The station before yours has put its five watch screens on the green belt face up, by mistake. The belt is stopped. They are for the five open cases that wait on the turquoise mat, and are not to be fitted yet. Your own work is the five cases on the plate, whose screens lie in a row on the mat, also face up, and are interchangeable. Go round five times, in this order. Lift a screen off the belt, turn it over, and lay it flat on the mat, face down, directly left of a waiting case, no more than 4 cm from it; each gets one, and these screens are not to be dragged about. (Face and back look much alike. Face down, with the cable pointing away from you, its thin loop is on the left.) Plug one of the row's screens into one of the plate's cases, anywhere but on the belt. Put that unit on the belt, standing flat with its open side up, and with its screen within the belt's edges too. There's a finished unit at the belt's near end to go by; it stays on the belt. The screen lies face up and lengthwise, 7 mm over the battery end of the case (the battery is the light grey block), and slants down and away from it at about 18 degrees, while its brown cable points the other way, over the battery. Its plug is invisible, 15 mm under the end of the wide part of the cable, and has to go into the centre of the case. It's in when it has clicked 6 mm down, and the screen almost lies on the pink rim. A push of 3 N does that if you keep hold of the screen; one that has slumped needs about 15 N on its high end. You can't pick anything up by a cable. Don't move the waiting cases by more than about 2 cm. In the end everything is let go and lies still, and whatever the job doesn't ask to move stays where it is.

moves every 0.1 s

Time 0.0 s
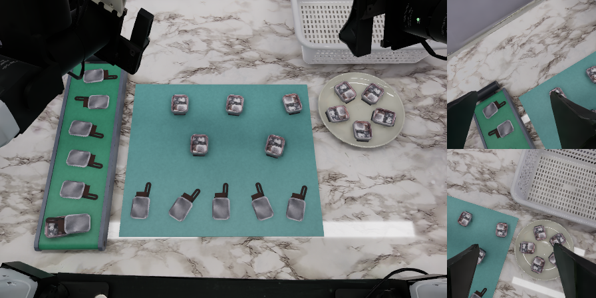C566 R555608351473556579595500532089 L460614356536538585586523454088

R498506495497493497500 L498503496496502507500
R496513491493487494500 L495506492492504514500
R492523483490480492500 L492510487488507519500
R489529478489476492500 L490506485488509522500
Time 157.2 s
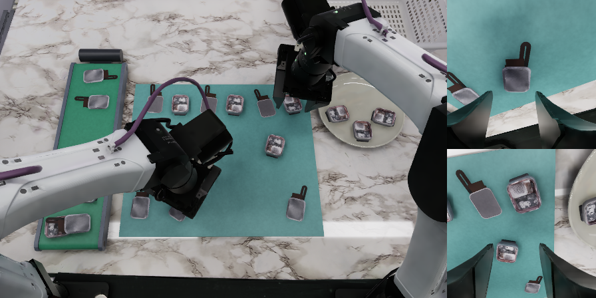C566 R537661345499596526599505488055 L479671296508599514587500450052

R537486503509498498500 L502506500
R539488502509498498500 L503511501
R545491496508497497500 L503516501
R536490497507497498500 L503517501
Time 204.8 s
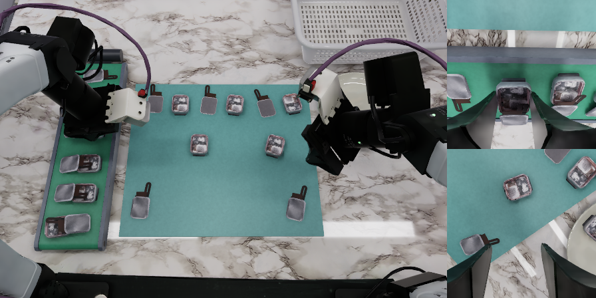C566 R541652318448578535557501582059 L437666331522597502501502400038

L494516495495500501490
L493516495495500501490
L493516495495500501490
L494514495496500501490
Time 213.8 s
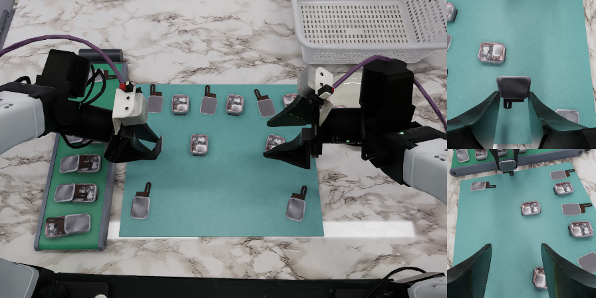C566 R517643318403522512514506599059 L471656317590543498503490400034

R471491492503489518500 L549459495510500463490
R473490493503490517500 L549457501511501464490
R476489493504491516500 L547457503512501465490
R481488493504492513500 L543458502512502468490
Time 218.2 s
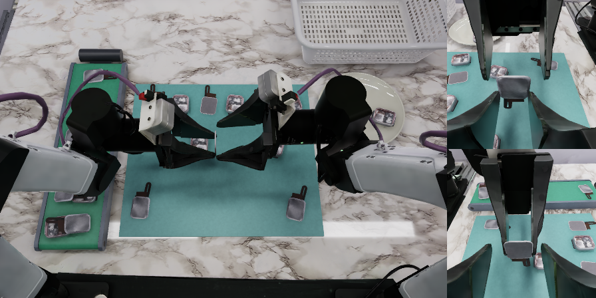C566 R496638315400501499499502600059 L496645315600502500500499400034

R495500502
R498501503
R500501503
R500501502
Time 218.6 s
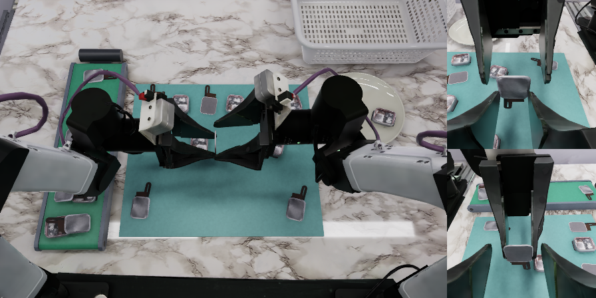C566 R495638315400501499499502600059 L496645315600502500500499400034

R500501502
R500501502
hold
hold
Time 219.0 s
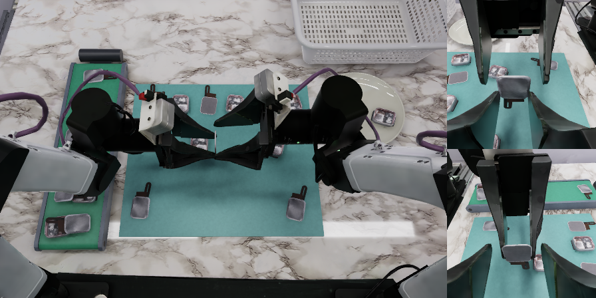C566 R495639315400501500500503600059 L496645315600502500500499400034

hold
hold
hold
R500500500501499500466
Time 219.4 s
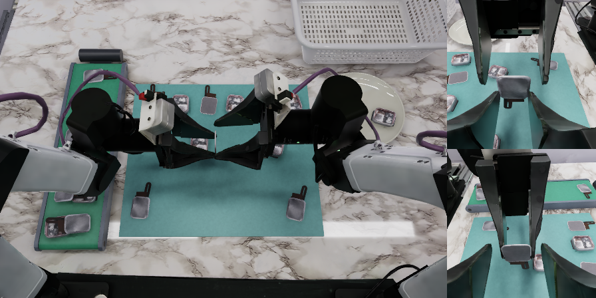C566 R495639316400501501501503600055 L496645315600502500500499400034

R500500500501499500466
R500500500500499500475
R500499500500500500492
R500499500501500500492
R500499500501500500492
R500499500
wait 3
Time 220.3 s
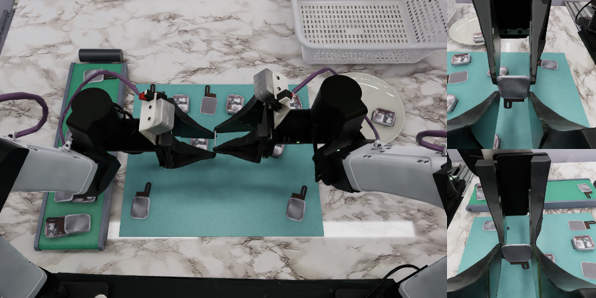C566 R495639316400501501501503600034 L496645315600502500501499400034

L500500500500500500519
L500500500500500500519
L500500500500500500516
hold
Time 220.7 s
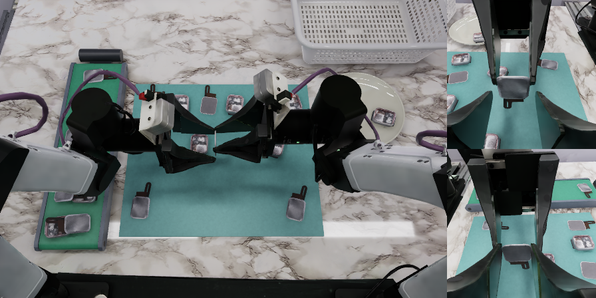C566 R495639316400502501501503600034 L496645315600502501501499400052

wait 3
R509499500 L491500499
R518499500 L482500499
R518501503494501495490 L478501498495499505500
R515504504488502489490 L477500497490498511500
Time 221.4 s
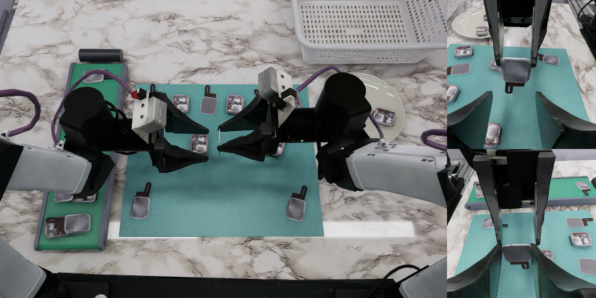C566 R498639317400503502502505600034 L492647316600504503503495400052

R506507504483504485490 L478497494487498516500
R499508505481504482490 L477499493484498519500
R495515506479507480490 L473504497481496521500
R492521504476508478490 L469512496478494522500
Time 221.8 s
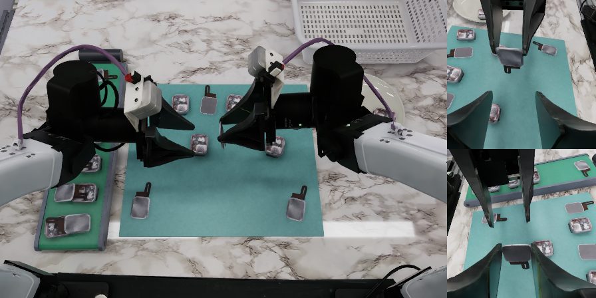C566 R497638320402517504508518598034 L486643317598519506508487401052

R491523503476509478490 L466515494477492523500
R490525505476510478490 L465511492478492523500
R490528507476512477490 L465506493480491522500
R490531507475513477490 L465502495481491521500
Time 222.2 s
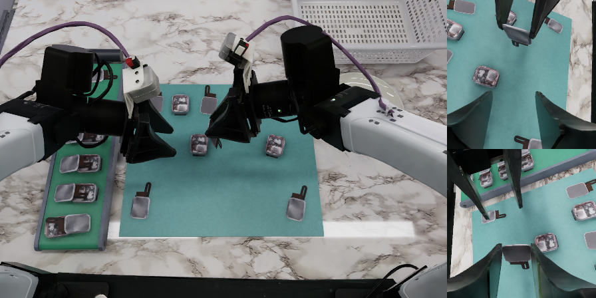C566 R492640323407535508519532593034 L477646318591541509522472407052

R491530506475515477490 L464500496482490521500
R491526507476516478490 L465499497483489521500
R491525507476517479490 L465500498483488521500
R491524507477518479490 L465502499482487521500
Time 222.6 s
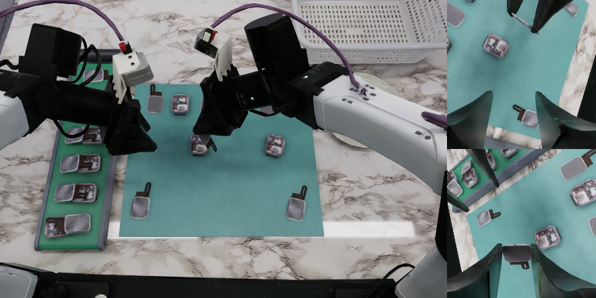C566 R487645327416553510537543582034 L468645320579560512539466414052

R491524507478519480490 L465502500483486520500
R491523507478520480490 L465500502484486520500
R491522507479521480490 L465498502484484520500
R491522507480522480490 L465497503485483519500
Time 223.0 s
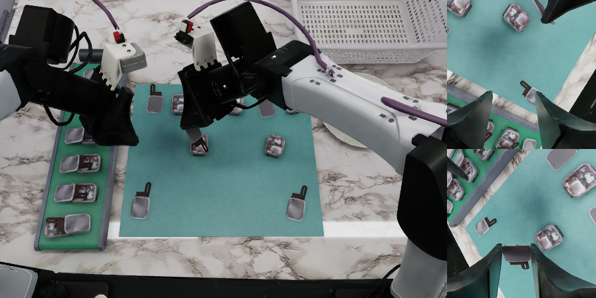C566 R481648330428568513557547567034 L459646323564575514556466424052

R492522507481523480490 L465497503485481519500
R493523506482524480490 L465497502486480519500
R494523506483524480490 L466496503487480519500
R495524505484525480490 L465495503488479519500
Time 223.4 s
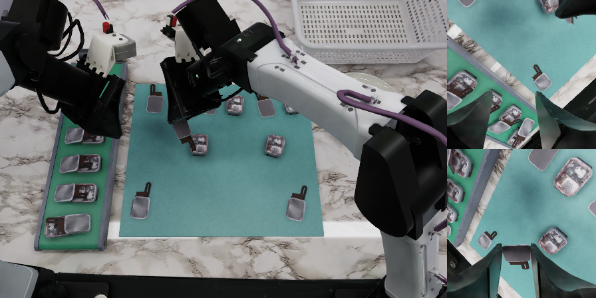C566 R476652334442580516575545549034 L450645326547587515573471438052

R496525504485525480490 L465495504490479519500
R497527503485526480490 L464495504491478520500
R499529502486527480490 L464495504492477520500
R502531501487527480490 L464495505493477520500
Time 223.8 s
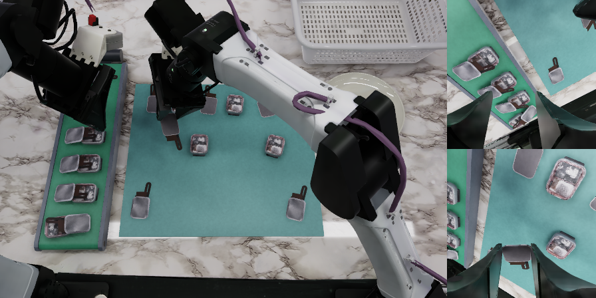C566 R471656337458589518589537528034 L441645328527595516587483454052

R506532499489528481490 L464496505494476519500
R508531498491528483490 L465497505495476519500
R511524496493522486490 L474496502496482514500
R510523497495515489490 L478499502498488509500
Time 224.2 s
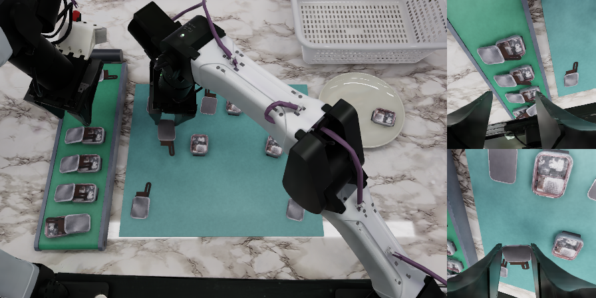C566 R470663337473594519596526507034 L433646330508598515595497471052

R509522498496510492490 L482501501499493505500
R508523500496507493490 L484503502499495503500
R506524499496505494490 L486505502499496502500
R506521499496504495490 L491505502
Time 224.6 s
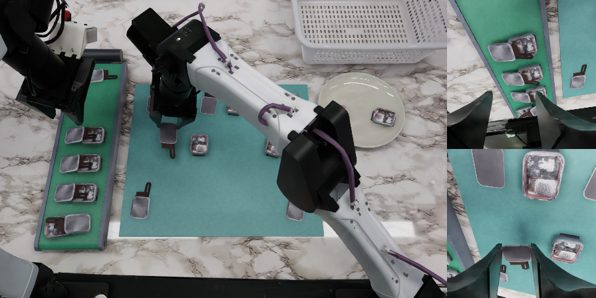C566 R471667337477596518597522502034 L429646331505599515597499475052

R506519498497503496490 L494507501
R505516499498503497490 L496508500
R505518499498503497490 L496511499
R505520499498503497490 L497513498
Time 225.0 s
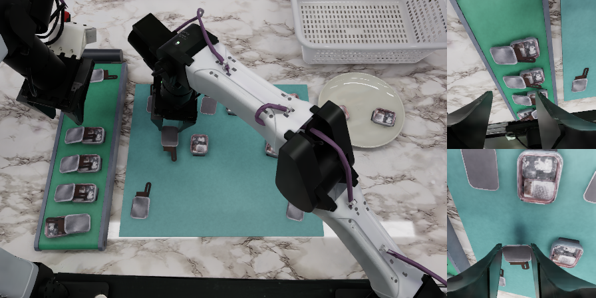C566 R471669337479596517598521502034 L428648332505599516597499475052

R504517500498503497490 L497511498
R504514500499503498490 L497508498
R504512501499503498490 L497505499
R504512500499503498490 L497504498
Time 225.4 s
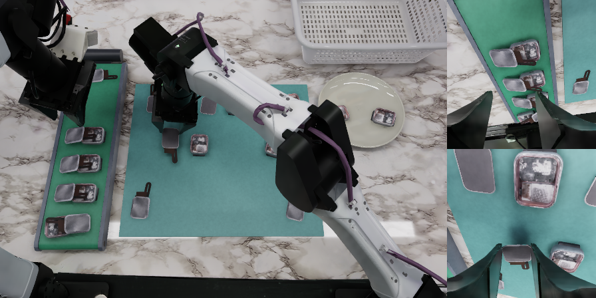C566 R472671337479596516598521502034 L428649332505599516597500475052

R504509500499503498490 L497504498
R504509500499503498490 L497504497
R504507500499503498490 L497503497
R503505500 L497502497
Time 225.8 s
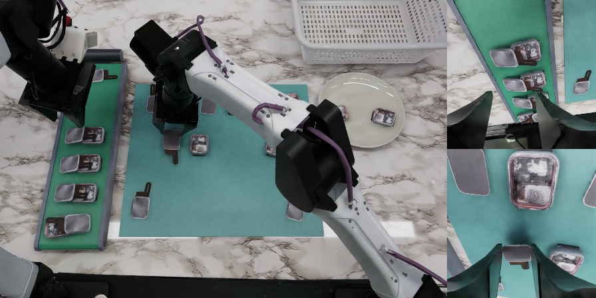C566 R472673336480597516598520500034 L428650332504599515597499476052

R502503501 L498501499
R502503501
R501502500
hold
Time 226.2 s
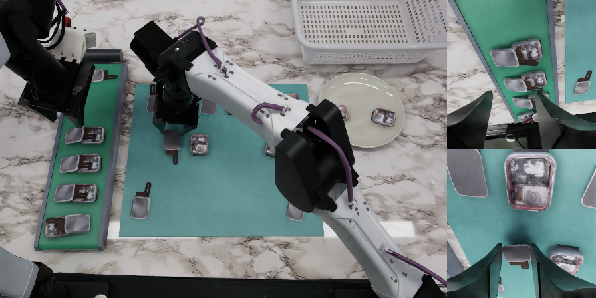C566 R472673336481597516598519499034 L427650331504599515597499476052

hold
hold
hold
R500500500500500500514
R500500500500500500512
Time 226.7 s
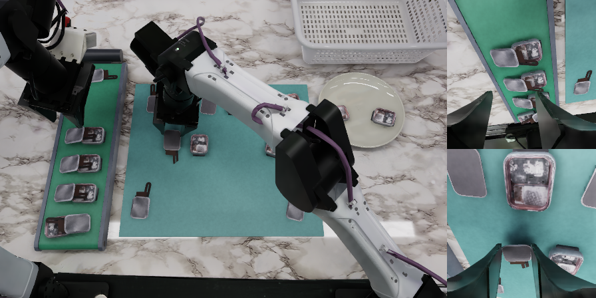C566 R472673336481597516598519499040 L427650331504599515597499476052

R500500500500500500510
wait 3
R501496501
R501491501
R500482501501500501500
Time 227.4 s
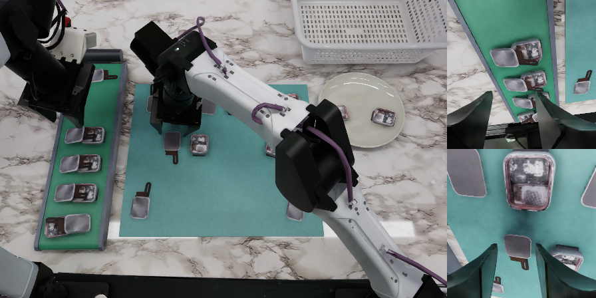C566 R472673336481597516598519499045 L427650331504599515597499476052

R500472501502500503500
R506462501504493503500 L508500497
R512452501506486502500 L516501495
R513451501506486502500 L517502495
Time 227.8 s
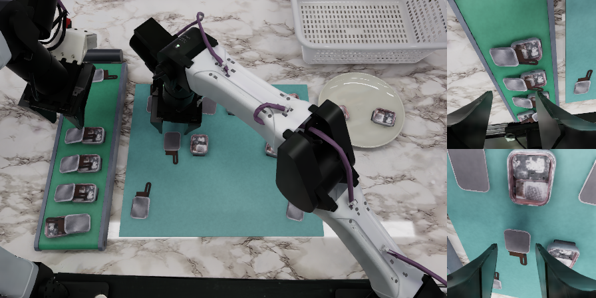C566 R473670336481597516598518504045 L428651331504599514597500476052

R524451503505484500500 L526502493
R535457505503483499500 L532501493
R545463506501482496500 L537501492
R552471505500481496511 L542500491504499499500
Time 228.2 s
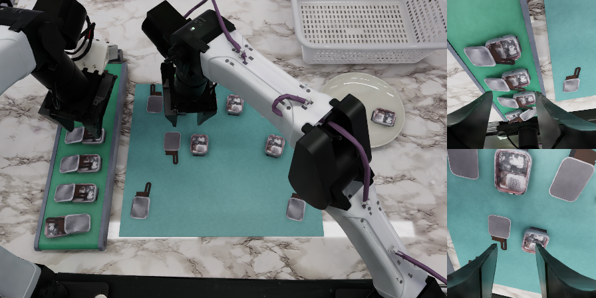C566 R482664338483597516598515516046 L437654327503599510597499474052

R552476503500480496511 L545499492505498499500
R550480499500479497508 L548498491506497499500
R532478500502482500500 L536495496506496499500
R530477502503482502500 L535496495506495498500
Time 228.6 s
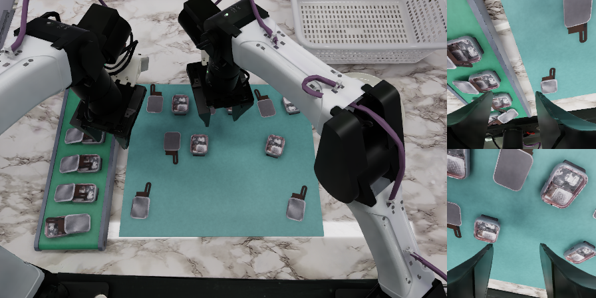C566 R498664339488599510595508529055 L449655323503599510596500472052

R531478505504481503500 L536496495505495498500
R538480504504480503500 L544498492505496499500
R528478505504484504500 L538497494505497498500
R531478509505484504500 L538499494504497498500
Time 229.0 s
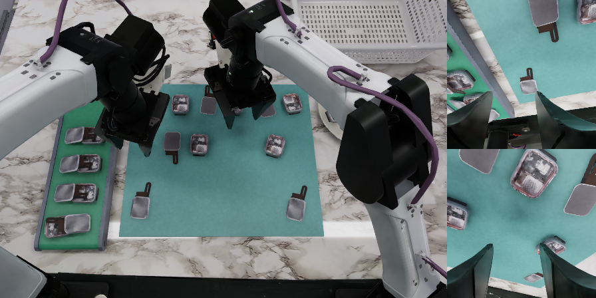C566 R509663339489599508591507541055 L460655319503599511596500472052

R531479509506482504500 L538501496504495499500
R537482505504480503500 L544503494504496499500
R527482503504483504500 L539501497504497499500
R528481506505483504500 L541499499504497498500
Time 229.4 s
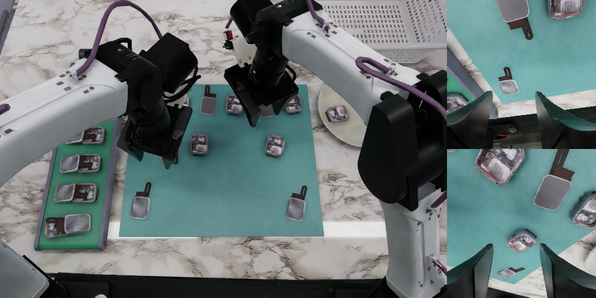C566 R520663340489599507585506552055 L469658314501599510596501473052

R531482507505482504500 L543496502506496497500
R538483506504480503500 L550497500506496497500
R527482505504483504500 L542497498505497497500
R530483506504483504500 L542497498504496497500
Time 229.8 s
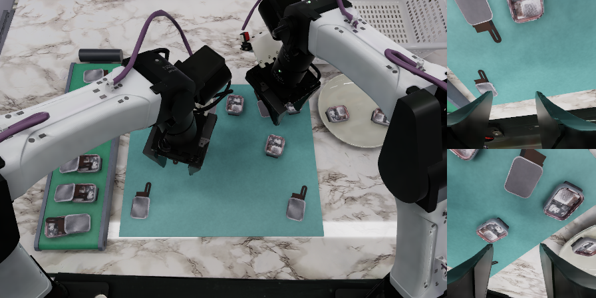C566 R532663341489599506578505563055 L480659311501599511596502473052

R531484505504482504500 L543497499504496497500
R537485504504480503500 L550497497505497497500
R526484502503483503500 L542497495504498498500
R529484504504483503500 L540497493503497498500
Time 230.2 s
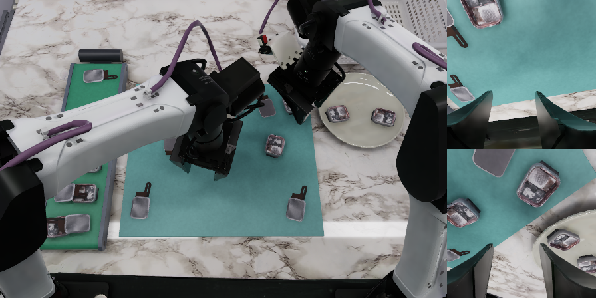C566 R543663343489599505570504572055 L492661309502599512596501473052

R531485505504482503500 L540497494503496498500
R537486503503479503500 L547498493503496499500
R527485502503483504500 L539497492503498499500
R531485502503483503500 L539498491502498499500
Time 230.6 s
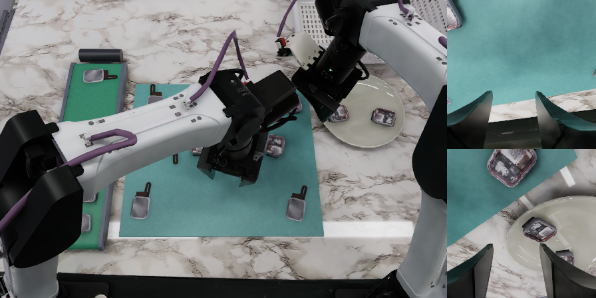C566 R554663344489599505560503580055 L503662306502599513596501473052

R531485501502481503500 L538497491503497499500
R535486500502479503500 L546497492503497499500
R526486499502483503500 L538498491503498498500
R530486498502483503500 L538498489502498499500
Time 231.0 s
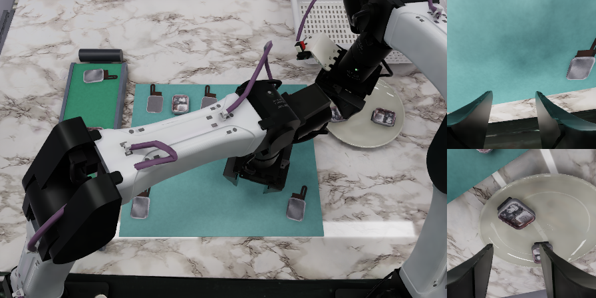C566 R565663346489599505549502587055 L514664303502599513596501474052

R531486498501481503500 L537498489502497499500
R536486499501479503500 L547497490503497499500
R526486498501483503500 L537498489502498499500
R526488499501488503500 L532501487
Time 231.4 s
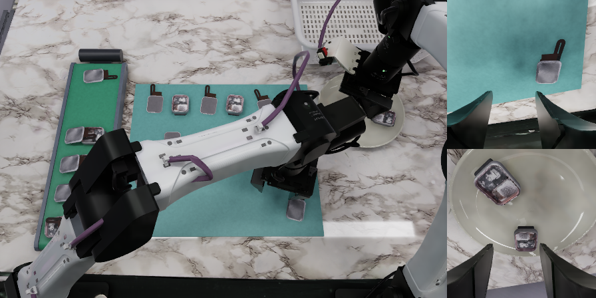C566 R577663346489599503538501592055 L526665300504599514597500474052

R520490500501491504500 L524501489
R518492500501493504500 L527500492502497500500
R516493500501494504500 L526501491502498499500
R514494500500496504500 L521500490
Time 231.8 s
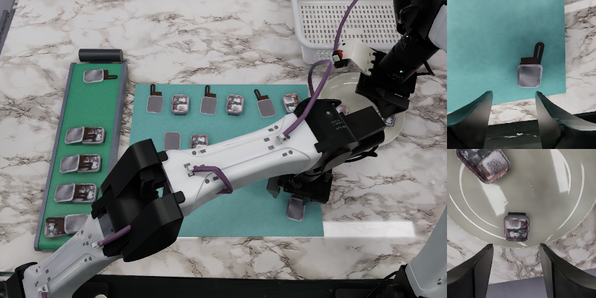C566 R584663347489599504534500594055 L533667299503599514597501475052

R508497500500496504500 L514501492
R501500499500496504500 L510501495
R498503499500496504500 L508503496
R497505499500497504500 L508504496
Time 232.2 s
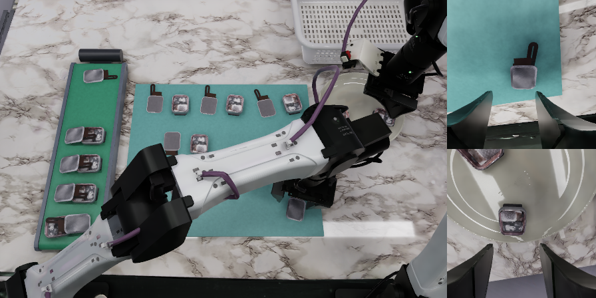C566 R587663347489599504534500594055 L534669298502599513597501476052

R498508498499497504500 L509505496
R498509498499498504500 L509507496
R497507498499498504500 L509507496
R496506498498498504500 L508505496
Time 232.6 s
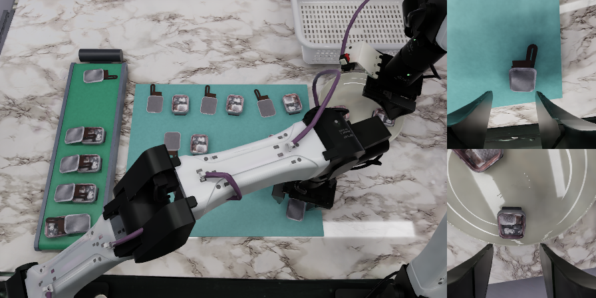C566 R587665347489599504533499594055 L535671297502599513597502476052

R496505497498498505500 L507502497
R496504497498498504500 L507501497
R496502498499498504500 L506501497
R496502497499498504500 L506500496
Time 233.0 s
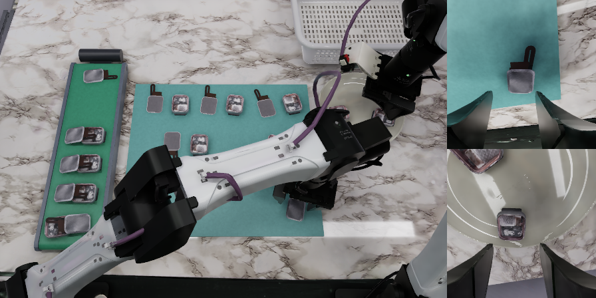C566 R587665347489599504532500595055 L535671297502599514597501476052

R496502497498498504500 L505500496
R497502497498499503500 L503500498
R498501498
L499501502
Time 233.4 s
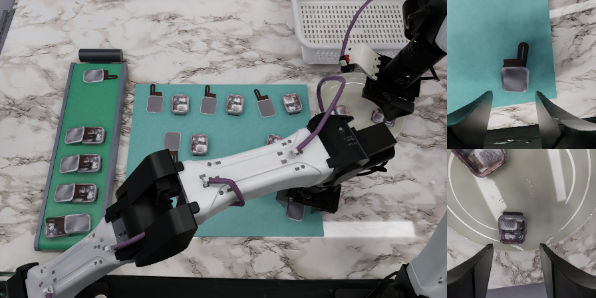C566 R586666347486599504531501595055 L537671296503599515597501476052

L499501502
R500498499
R500498500
R501498500
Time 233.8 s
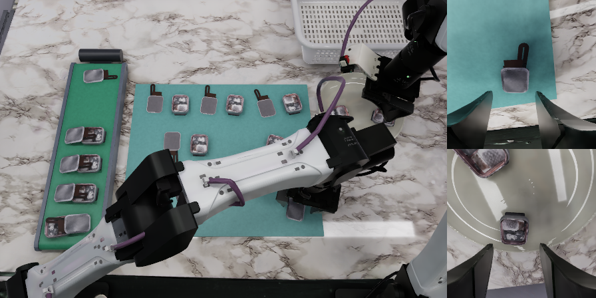C566 R586666346485599503531502595055 L537671296503599515597501476052

R501498501
R501498502
R501498502
R501498502
R501499502
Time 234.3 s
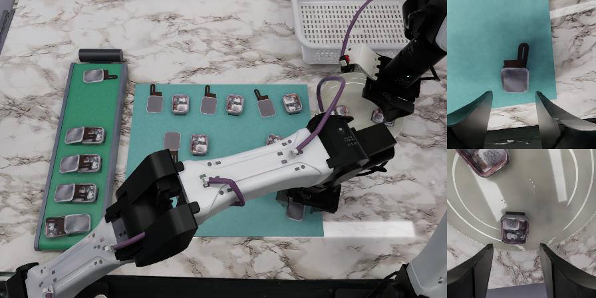C566 R586666346485599503531502595055 L537671296503599515597501476052

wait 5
L500504500
L501508501
L502511501
L502513501500499500500
L502513501
L501509501
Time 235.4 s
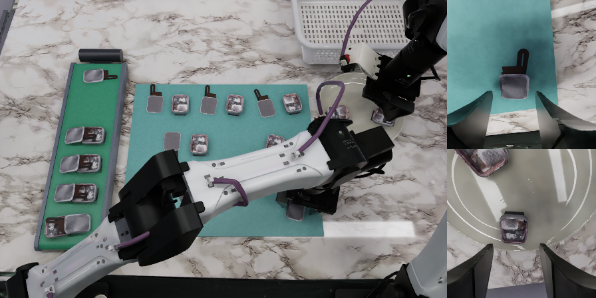C566 R586666347485599503531502595055 L537674296502599515597502476052

L502505501
L501503500
L501502500
L500505500
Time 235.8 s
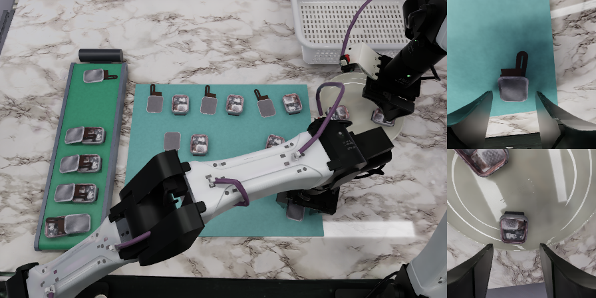C566 R586666347485599503531502595055 L537675296502599515597501476052

L500508501
L500508500
L502504501
L502504501
